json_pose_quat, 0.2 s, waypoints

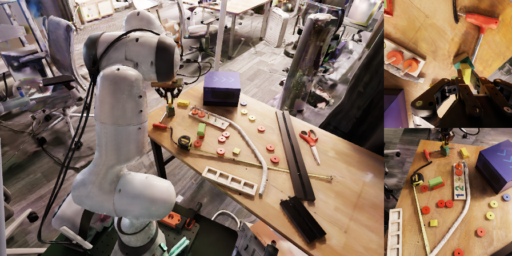R 588 264 89, 0 -1 -100, -43 90 -1, 15. Camera -183 -295 781, 64 36 -68, 48 -88 -1
{"arm": {"position": [0.588, 0.264, 0.089], "rotation": [0.000, -0.222, 0.975, -0.003], "gripper": 0.015}}

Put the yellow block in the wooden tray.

{"arm": {"position": [0.587, 0.262, 0.100], "rotation": [0.000, -0.219, 0.976, -0.003], "gripper": 0.000}}
